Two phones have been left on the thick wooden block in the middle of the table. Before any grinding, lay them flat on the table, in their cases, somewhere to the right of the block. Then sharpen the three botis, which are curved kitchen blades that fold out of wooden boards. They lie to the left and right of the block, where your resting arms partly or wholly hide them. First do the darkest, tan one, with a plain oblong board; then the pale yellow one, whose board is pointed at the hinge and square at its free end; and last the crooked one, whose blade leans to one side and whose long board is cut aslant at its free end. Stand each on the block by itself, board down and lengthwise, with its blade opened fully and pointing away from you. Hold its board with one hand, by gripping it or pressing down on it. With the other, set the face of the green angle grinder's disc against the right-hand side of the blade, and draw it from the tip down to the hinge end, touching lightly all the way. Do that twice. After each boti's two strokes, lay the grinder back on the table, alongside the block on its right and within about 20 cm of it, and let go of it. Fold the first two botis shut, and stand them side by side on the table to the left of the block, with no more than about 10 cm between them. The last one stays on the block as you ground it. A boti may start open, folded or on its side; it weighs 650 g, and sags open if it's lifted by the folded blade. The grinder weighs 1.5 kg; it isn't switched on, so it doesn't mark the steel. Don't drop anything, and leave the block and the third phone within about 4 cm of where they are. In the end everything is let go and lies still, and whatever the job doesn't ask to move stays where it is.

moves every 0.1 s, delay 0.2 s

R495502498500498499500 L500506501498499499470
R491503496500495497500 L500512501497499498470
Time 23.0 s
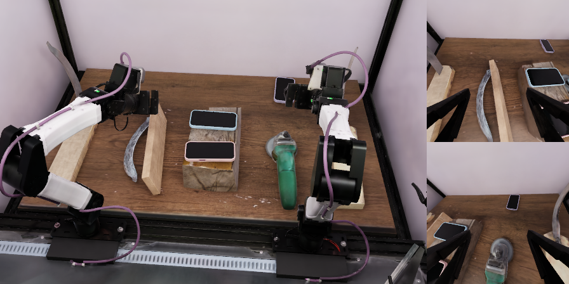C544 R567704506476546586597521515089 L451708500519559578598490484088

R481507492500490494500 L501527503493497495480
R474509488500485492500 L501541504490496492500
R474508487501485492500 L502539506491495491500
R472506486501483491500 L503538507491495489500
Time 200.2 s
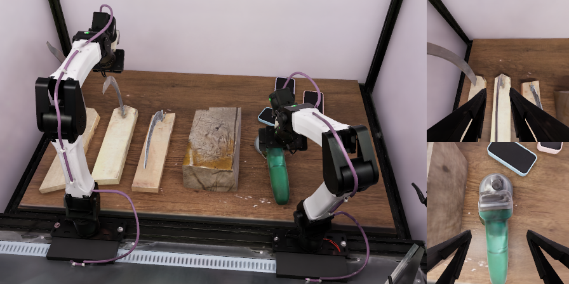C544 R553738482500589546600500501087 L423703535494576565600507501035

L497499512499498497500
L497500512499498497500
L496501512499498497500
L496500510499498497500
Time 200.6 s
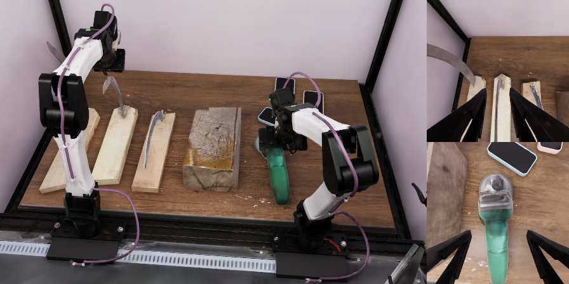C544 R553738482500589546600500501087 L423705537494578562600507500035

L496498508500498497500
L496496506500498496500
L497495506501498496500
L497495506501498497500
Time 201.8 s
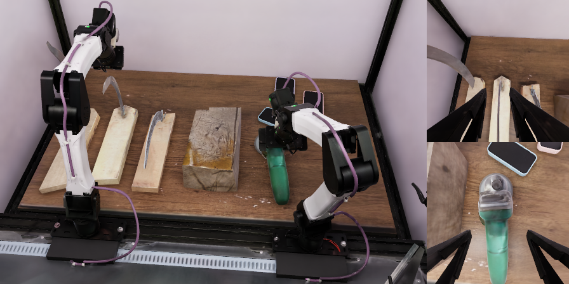C544 R553738482500589546600500501087 L422705540495579561600504503035

L500506497
L500511495501501500500
L500523488502502500500
L499533482503503499500
L499526473507503499500
L498517470509502499500
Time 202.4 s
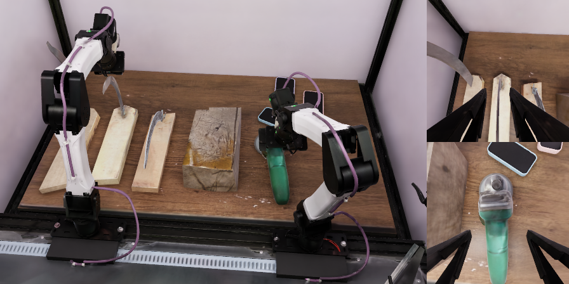C544 R553738482500589546600500501087 L422711538496581559600503502035

L497524465507502499500
L497528464505501500500
L497533465505501500500
L497536467505501500500
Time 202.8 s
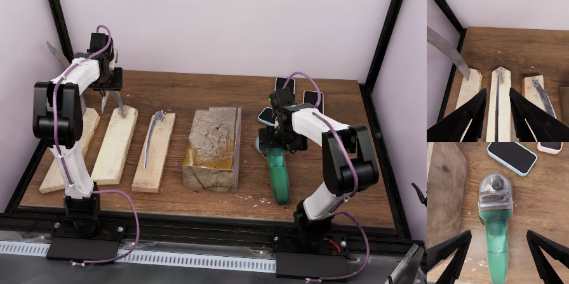C544 R553738482500589546600500501087 L422717528498577564600501501035

L497538471505501500500
L498539474505501500500
L498537480506501500500
L498535484507501500500
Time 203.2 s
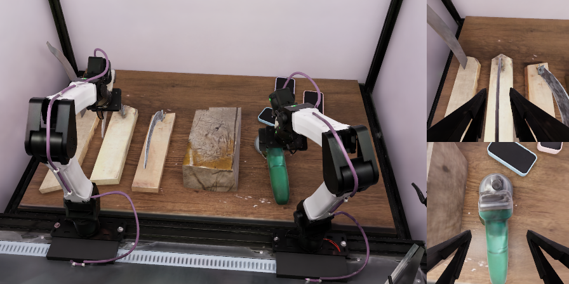C544 R553738482500589546600500501087 L421728517499575566600500501035

L499528490507501499500
L499521495508501499500
L500513499508501499500
L500510501508501500500
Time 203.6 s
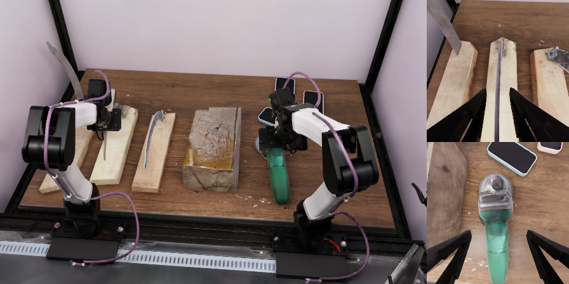C544 R553738482500589546600500501087 L420740510500575566600500500035

L500506502507501500500
L500504503507501500500
L500501503506501500500
L500501503506501500500
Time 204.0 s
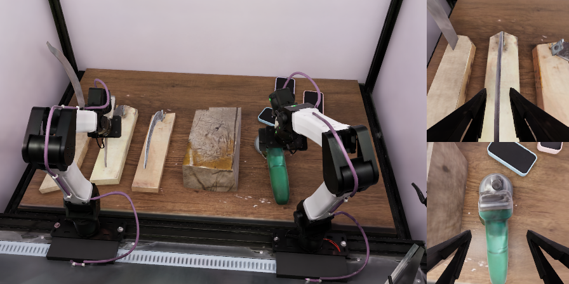C544 R553738482500589546600500501087 L420744508500574567600499500035

L500497502505501500500
L500493501504501500500
L500481498504501500500
L500469495504501500500
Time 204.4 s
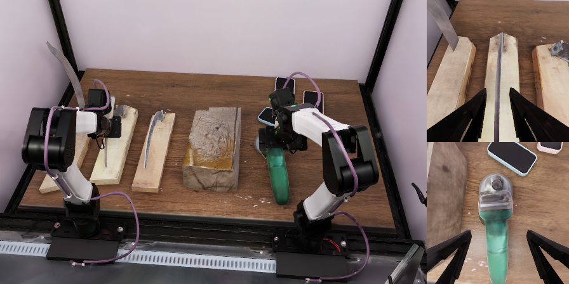C544 R553738482500589546600500501087 L420744509500573568600499500035

L499454492504501500500
L499446491503500501500
L499448487
L499455482
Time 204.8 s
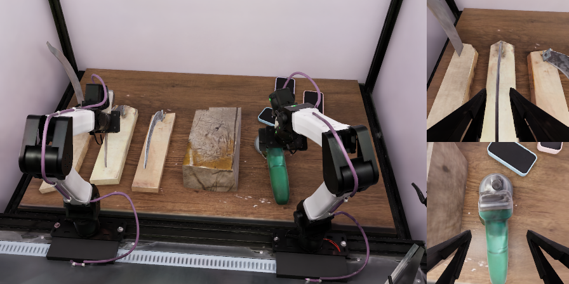C544 R553738482500589546600500501087 L420735508501570572600499500035

L484476487496501503540
L469492493496502504540
L457504499496503506539
L467506501497505506514
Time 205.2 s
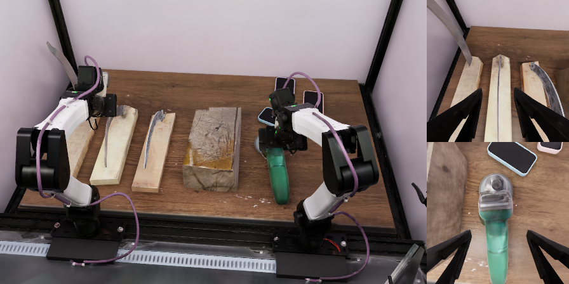C544 R553738482500589546600500501087 L418719507501567574600498501061

L472502506499508506509
L472500510501510506500
L465499513502509507500
L463509513503509508500
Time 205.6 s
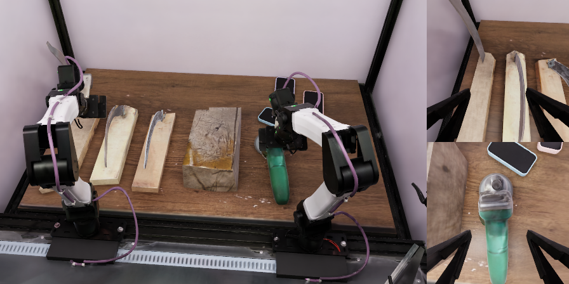C544 R553738482500589546600500501087 L405721507497571570600502503087

L469515514505511509500
L480513513506511508500
L489524510505510508500
L497535506504509508500
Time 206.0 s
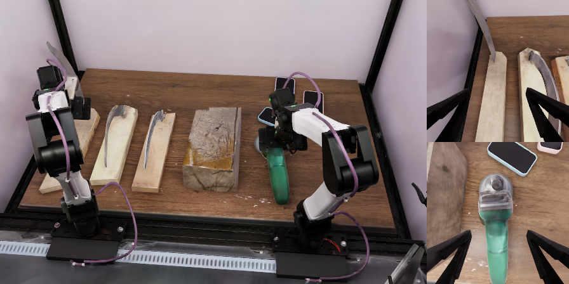C544 R553738482500589546600500501087 L392725509495572569600506501087

L499543504504508508500
L498532503504507506500
L498523505505506506500
L498515506506505506500
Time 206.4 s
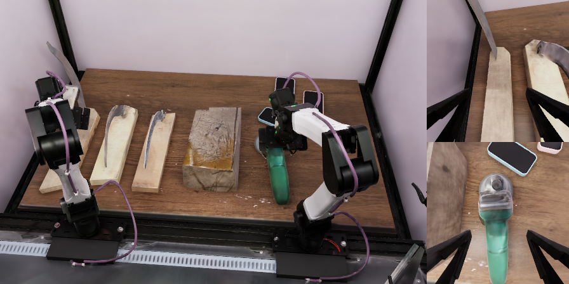C544 R553738482500589546600500501087 L390736510496572569599510495087

L500518504506505506500
L502522501503504505500
L502519500503504504500
L502513501504504504500
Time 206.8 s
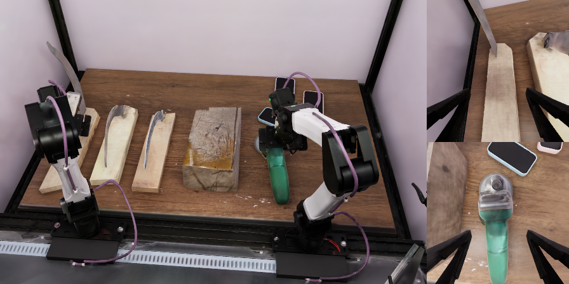C544 R553738482500589546600500501087 L389742511495570571599514493087

L502511501504503504500
L503511500503503504500
L503512499502503503500
L503512499502503503500
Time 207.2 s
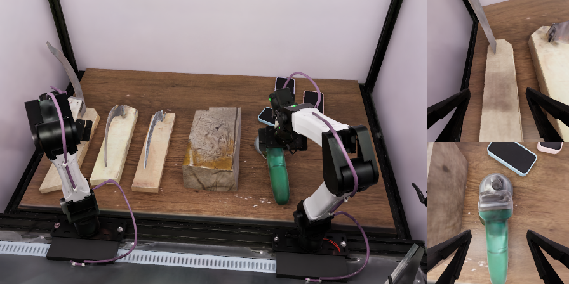C544 R553738482500589546600500501087 L389746512495569572598516492087

L503511498501503503500
L504508497501503503500
L504505497501503503500
L504505497501503503500
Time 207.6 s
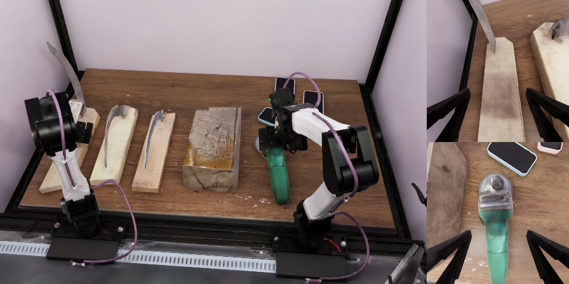C544 R553738482500589546600500501087 L389749512495568573598516492087

L504505496501503502500
L504505496500502502500
L503505496
L502501499
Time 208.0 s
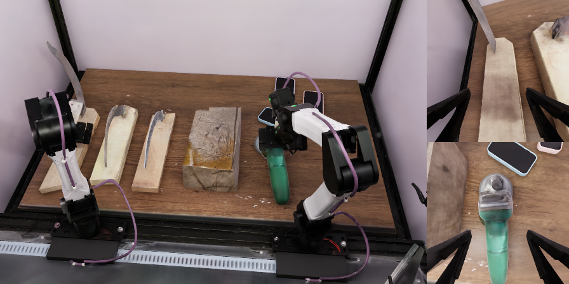C544 R553738482500589546600500501087 L389749512494568573598518491087

hold
hold
hold
L501501500
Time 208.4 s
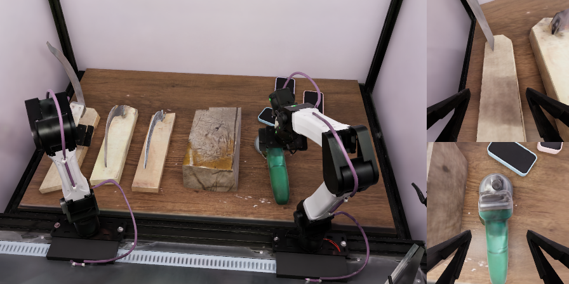C544 R553738482500589546600500501087 L389750511494568573598519490087

L501504500
L502509499500501501500
L502513499500501502500
L502517499
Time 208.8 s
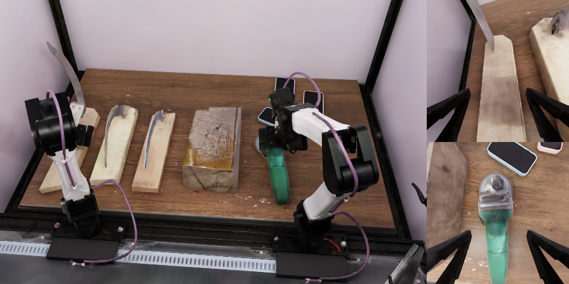C544 R553738482500589546600500501087 L389750511494568574598519490087

L501517500500500503500
L499512502500500503500
L498508503501499504500
L497503503501499503500
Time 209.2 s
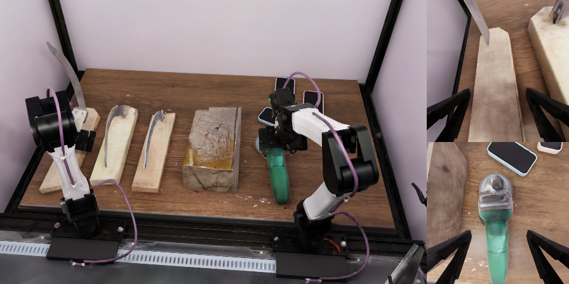C544 R553738482500589546600500501087 L391755510495568573597519488087

L497502502
L494502501
L491502501
L488503501
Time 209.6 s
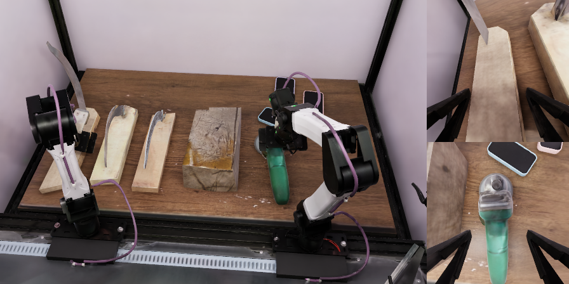C544 R553738482500589546600500501087 L391756511494567574597522488087

L486502502
L487500503
L490497504
L495498506501500494500
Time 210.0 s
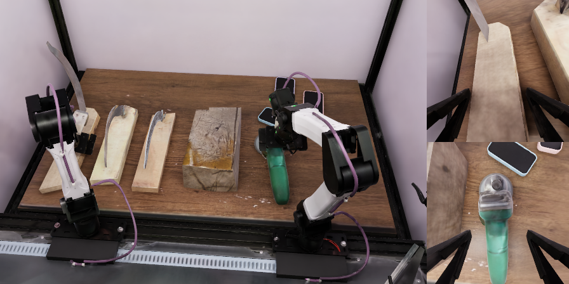C544 R553738482500589546600500501087 L389758510493568573597522488087

L496501507500500488500
L496502507500500486500
L499504506499500485500
L501504504499499485500
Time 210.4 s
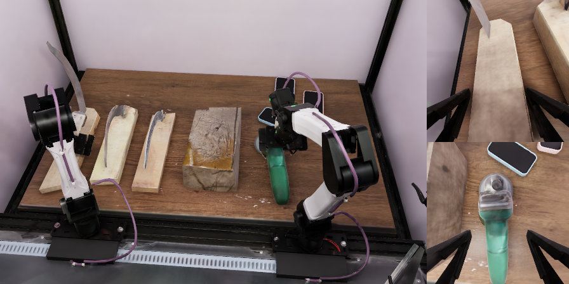C544 R553738482500589546600500501087 L388759510496569572597519488087

L503505503499499483500
L504504503499499484500
L502502503499499487500
L502500502499499491500
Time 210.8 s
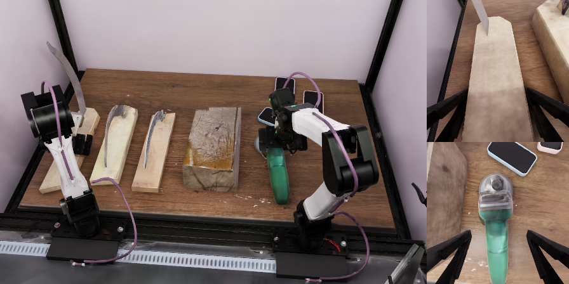C544 R553738482500589546600500501087 L389761510504569572599508487087

L501499502498499493500
L501499502498499494500
L501500502498499494500
L501500501499499495500
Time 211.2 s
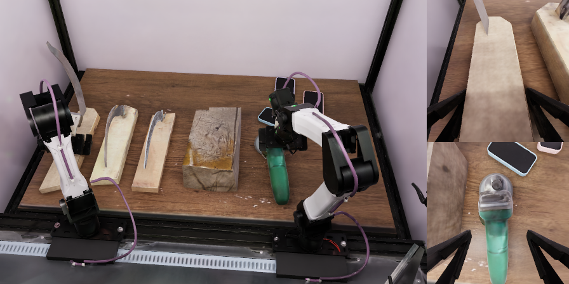C544 R553738482500589546600500501087 L389761511507569572599503488087

L501500500499499497500
L500500500
hold
hold
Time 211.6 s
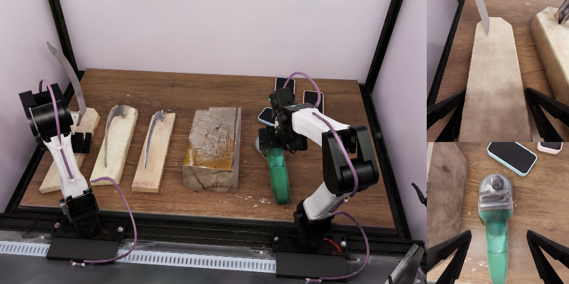C544 R553738482500589546600500501087 L389761511509569572599499488087

hold
hold
L500501499500500500460
L500501499500500500460
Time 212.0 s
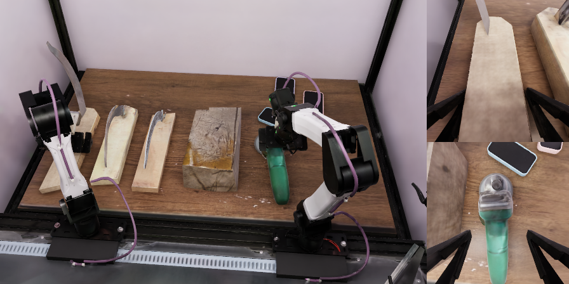C544 R553738482500589546600500501087 L389761511509570571599498489087

L501501499500501500460
L501501500500501500460
L501501500500501500460
L498488509506502503490
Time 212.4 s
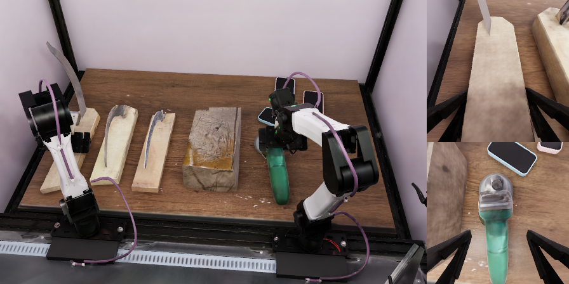C544 R553738482500589546600500501087 L389761511509570571599498489081

L496476518512503505490
L495472520513503505490
L494458524517504507490
L492444528520505508490
L492444528520505508490
L493430528520505508490
L492431529520504509490
L490433530521504510490
L489423532523504511490
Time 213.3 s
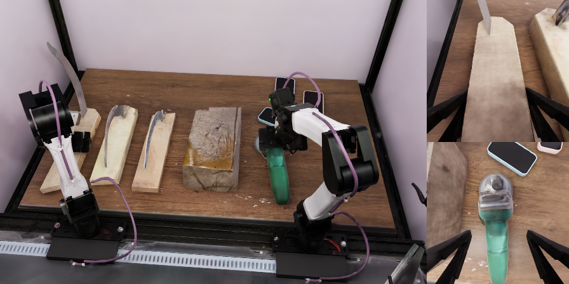C544 R553738482500589546600500501087 L390760510511571570599496489081

L489430531522504510490
L490433530522504510490
L489427531523504511490
L489432531522504511490
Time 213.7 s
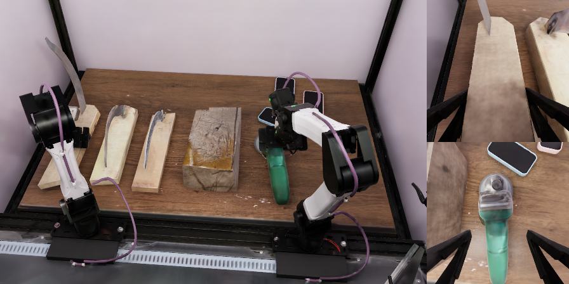C544 R553738482500589546600500501087 L390755510511571570599496489081

L489435531522504510490
R500504499 L489423531523504511490
R500504499 L489426531523504511490
R500504499 L490429530523504511490
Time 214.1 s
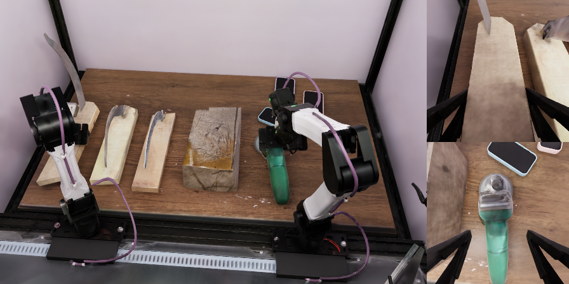C544 R553738482500589546600500501087 L390751510511571569599495489081

R501504499 L489434531524504512490
R501507499 L490426529523504511490
R501507499 L491429528522504511490
R500505499 L490429529523504511490
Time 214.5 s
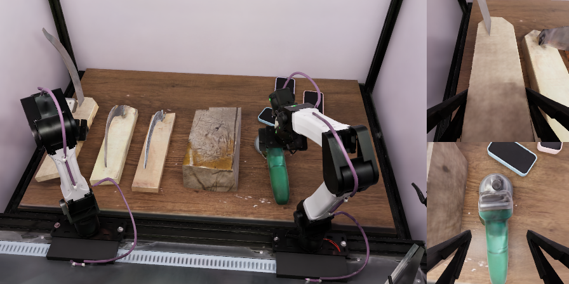C544 R553738482500589546600500501087 L390747510511571570599496489081

R499502500 L489432531525504512490
R499504500 L490424529524504511490
R500504500 L491427528523504511490
R500505499 L490428528523504511490
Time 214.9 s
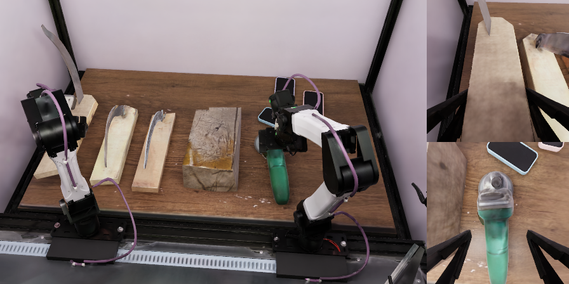C544 R553740482500589546600500501087 L390744510511571570599495489081

R500503500 L490432529524504512490
R500513498 L493423527524504511490
R500512498 L494426526523504511490
R500511498 L493427527523504511490
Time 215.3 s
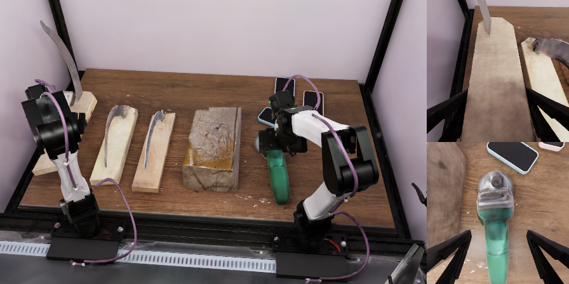C544 R553740482500589546600500501087 L390741510511571570599495489081

R500504501 L492431529525504512490
R499511501 L495423527524504511490
R500512500 L496426526523504511490
R500511499 L495427526523504511490
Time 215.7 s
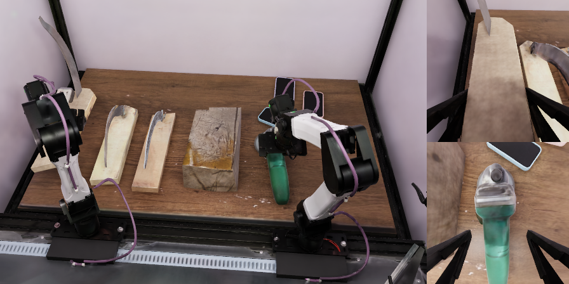C544 R553743481500589546600500501087 L390737510511571570599496489081

R500505500 L493430527524503512490
R499506501 L495428526524503511490
R500506500 L496432525523503511490
R501507500 L495433526523503511490
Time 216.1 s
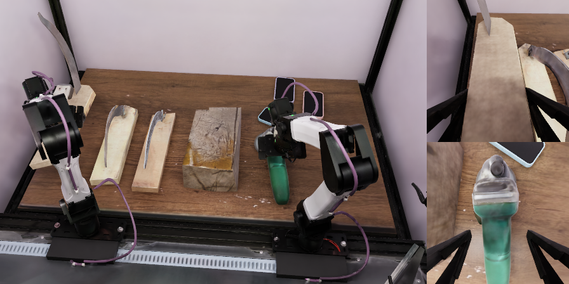C544 R553745481499589546600500502087 L390734510511571570599496489081

R501514500 L503422525524503511490
R500512500 L503424526524503511490
R500511499 L501426525524503511490
R500504501 L496432526524502512490
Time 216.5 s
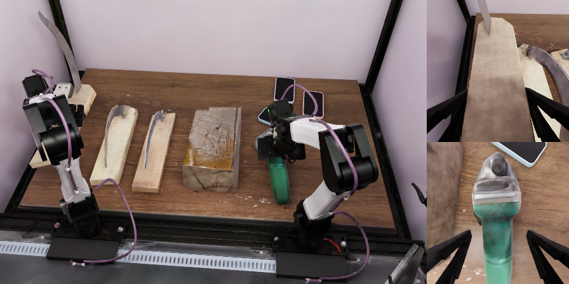C544 R553748481499589546600500502087 L391731510512571569599495489081

R500510501 L500426523523501511490
R501511500 L500429523523501511490
R501511499 L499429523523501511490
R501505501 L495432525524501512490
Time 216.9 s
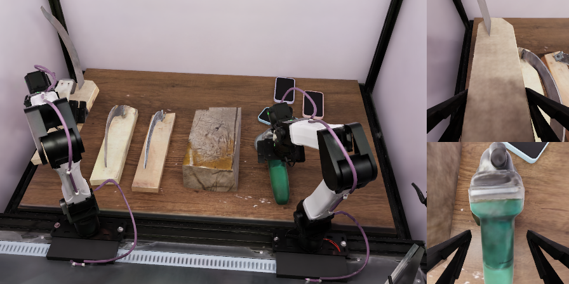C544 R553750481499589546600500502087 L394728510513570570599495487081

R501502502 L493434524524500512490
R501508501 L506431522524500511490
R501509500 L506431522524500511490
R501508499 L504432522524501511490
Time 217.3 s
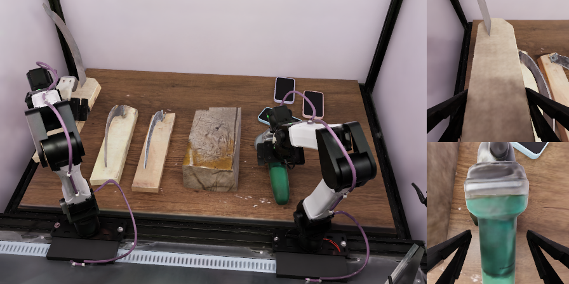C544 R553752481499589546600500502087 L395726510513570570599495487081

R501509501 L510429521525500510490
R501508502 L508432520524498509490
R501512500 L520432518524498508490
R501512500 L530432517525499507490
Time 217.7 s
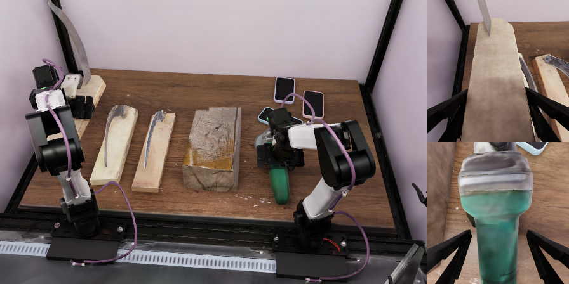C544 R553754480499589546600500502087 L400723509513570571599496486081

R500511501 L532435516525497507490
R501508502 L535441514524496505490
R501506502 L534447512523494503490
R501505502 L533453511521493501490
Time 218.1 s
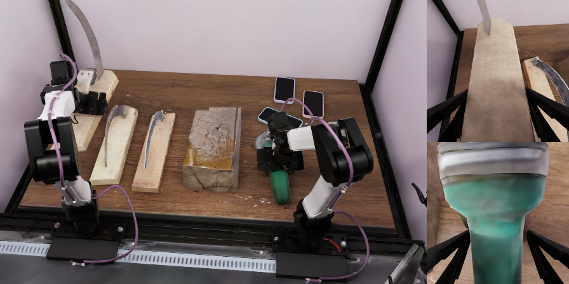C544 R553758480499589545600500502087 L412717509515568572598497483081

R500504501 L533454511521491500490
R500503500 L533453512521491499490
R501502500 L533451512522490498490
R501502500500500500460 L534450513523489496490
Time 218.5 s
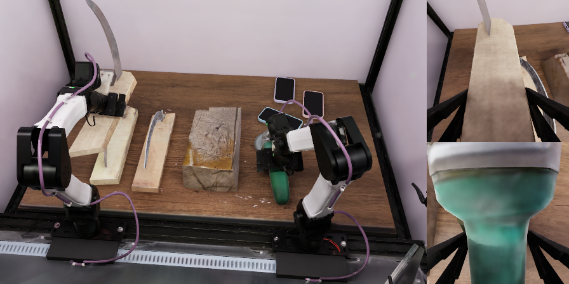C544 R553759480499589546600500502087 L427717506516569571598497481081

R501502499500500500460 L533450513523488495490
R501502499500500500460 L533450514523488494490
R502502498500500500460 L534451515522487494490
R502502498500500500460 L535452516521487494490
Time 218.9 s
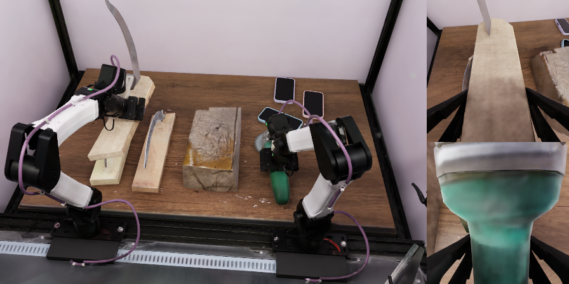C544 R552759481498589546600501502063 L442718502517570570598497480081

R502502498500500500460 L536451518521487494490
R502502498 L538445519522487492490
R502502498 L539440521524486491490
R502502498 L526437525525486490490
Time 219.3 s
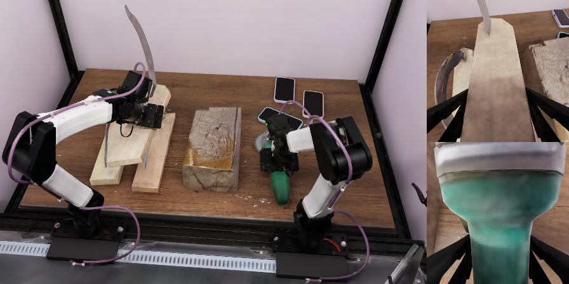C544 R552759481498588547600501502063 L455722497515573566598499479081

R502502498 L525439524525486490490
R501502498 L527442522523486491490
R502502498 L535444520523486492490
R502502498 L543445517522488491490
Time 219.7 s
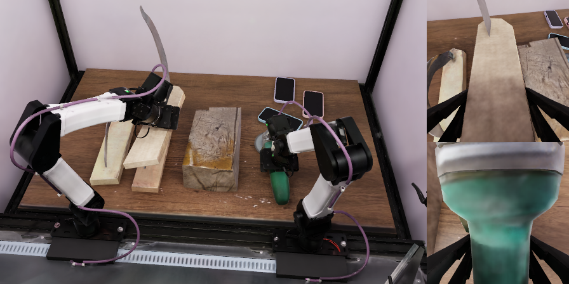C544 R552759481498588547600501502063 L465721496514573567598498481081

R501502498 L545446515522489490490
R502502498 L541446515522487490490
R502502498 L537446517522486491490
R502502498 L539446517522487491490
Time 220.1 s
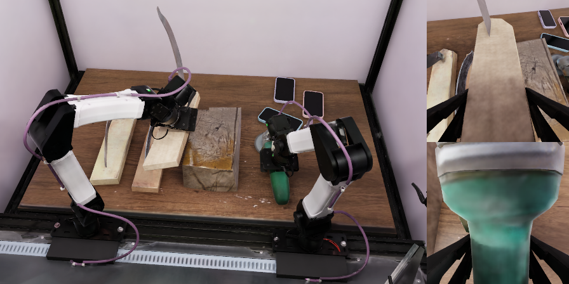C544 R552759481498588548600501502063 L479721494514573567598499480081

R501502498 L540447516522487491490
R502502498 L536448515521488491490
R499491509504501501490 L532451515521488491490
R497481520510501502490 L527454515521488492490
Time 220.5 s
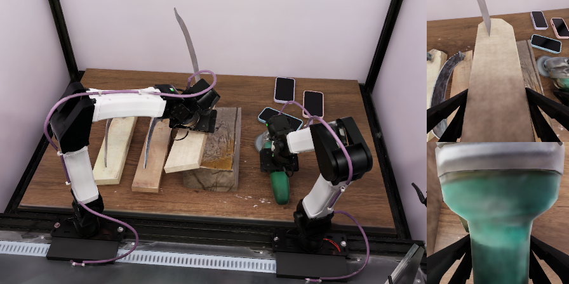C544 R552759481498588548600501502063 L493721492513573567598499482081

R495473528514501503490 L522455517522488492490
R493461535518501505490 L517459519522488492490
R492448542522501507490 L512461519522489492490
R490435549526501509490 L510463520522489492490
